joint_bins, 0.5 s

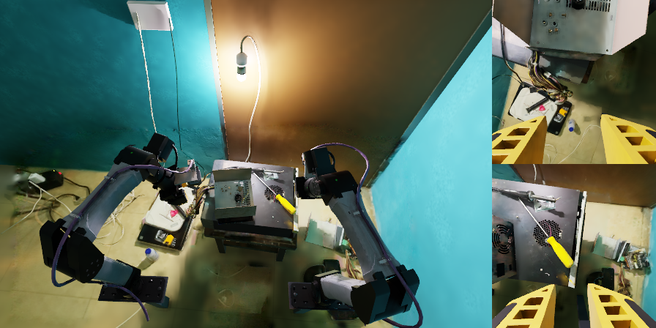R joints 16 73 72 -62 6 11, 289 -242 209, 45 3 -89, 7 -100 0, 26. L joints -19 86 79 -70 21 53, 268 154 188, 9 -41 -91, -97 -25 2, 46. Camera -128 -43 961, 56 0 -83, 3 -100 2

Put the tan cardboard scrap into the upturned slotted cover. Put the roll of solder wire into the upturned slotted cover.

done
